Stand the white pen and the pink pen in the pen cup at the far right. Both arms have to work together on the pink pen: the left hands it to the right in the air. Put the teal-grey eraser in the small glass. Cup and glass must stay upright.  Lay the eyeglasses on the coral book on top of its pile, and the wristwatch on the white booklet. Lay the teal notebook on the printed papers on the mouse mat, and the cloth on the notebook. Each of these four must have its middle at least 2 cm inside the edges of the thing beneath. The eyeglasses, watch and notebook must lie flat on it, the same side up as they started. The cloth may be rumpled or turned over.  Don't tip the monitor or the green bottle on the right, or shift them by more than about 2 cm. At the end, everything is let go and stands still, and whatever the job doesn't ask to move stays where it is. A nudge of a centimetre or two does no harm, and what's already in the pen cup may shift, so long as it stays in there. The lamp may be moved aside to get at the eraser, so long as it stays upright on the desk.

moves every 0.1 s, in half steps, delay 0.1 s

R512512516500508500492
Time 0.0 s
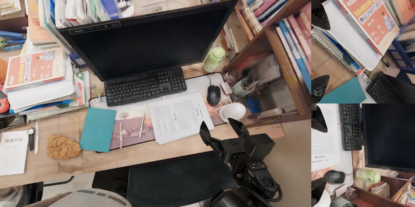C575 R556638273490560579599500512093e525627159 L362639281531583546584499446093e356613182

R525522533502516500492
R544546567504530501473
R563562592506540501477e463522578
R565570600503546504465e476518588
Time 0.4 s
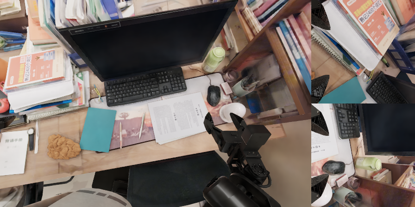C575 R565645283506559581600498494076e521629167 L362639281531583546584499446093e356613182

R572570593501552504476
R566562584497556505473
R568562569490560503483
R567552559486562504482
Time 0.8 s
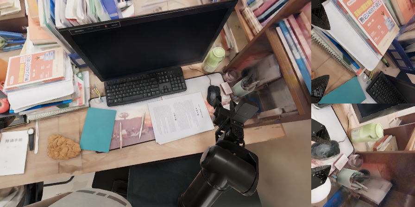C575 R582659299537560570589499454041e519631185 L362639281531583546584499446093e356613182

R564550550483564506489
R565548543481564511488e532468625
R564550539482562515492
R568554523481554525494
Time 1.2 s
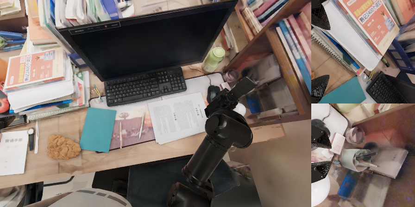C575 R596670307561570538558493419025e524626208 L362639281531583546584499446093e356613182

R562560509481550535500
R549538503488536528500e564428584
R529520504493520521500e562448542
R516512496495508509500
